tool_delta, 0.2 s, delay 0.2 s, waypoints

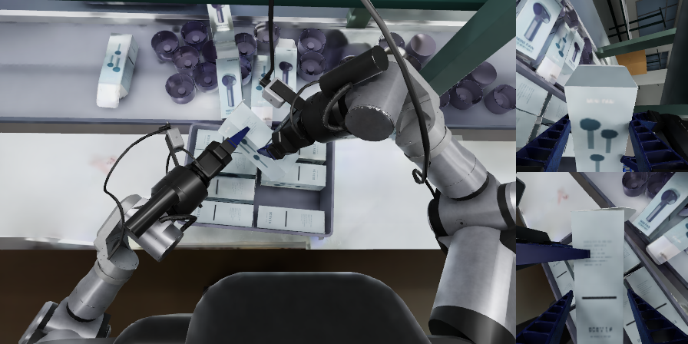R 43 625 237, -57 81 11, 55 28 79, 72. L -22 640 251, 56 28 78, 38 -92 6, 68. Camera 884, 3 97 25, 100 -3 0

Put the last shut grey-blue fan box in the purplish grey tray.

R498499507500498501489 L501499500501500501497
